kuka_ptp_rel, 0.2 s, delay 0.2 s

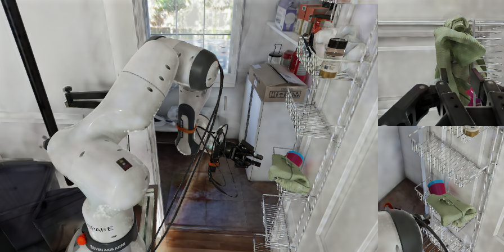R joints 50 51 10 -110 -95 88 71, 501 324 48, 86 -50 -7, -6 4 -100, 35. Camera 164 -384 673, 6 84 -53, 100 -7 1

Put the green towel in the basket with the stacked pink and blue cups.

PTP_REL {A1 0.28, A2 0.03, A3 0.34, A4 0.16, A5 0.46, A6 -0.37, A7 -0.13}
GRIP(35.1)
